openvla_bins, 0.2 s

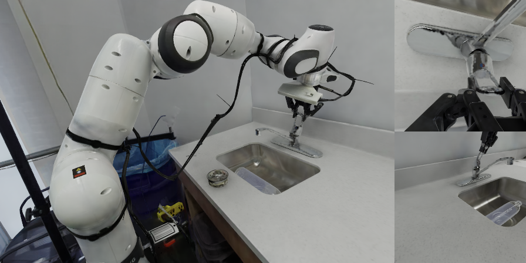R 424 -61 796, 17 71 68, -67 -42 61, 36. Camera 430, -17 -93 -32

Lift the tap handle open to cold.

119 135 126 139 138 115 0
